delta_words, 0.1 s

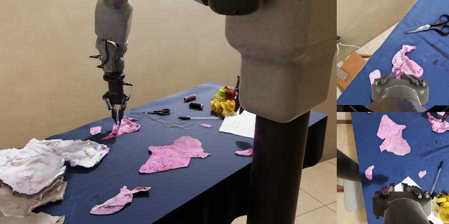R 234 534 1286, -33 93 -19, -50 0 87, 23. L -175 604 1338, 1 100 9, 100 0 -10, 12. Camera 625, 0 39 92, 100 0 0

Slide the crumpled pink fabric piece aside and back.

R right 0 tipaway 0 close 1 L right 22 near 4 tipaway 0 close 1
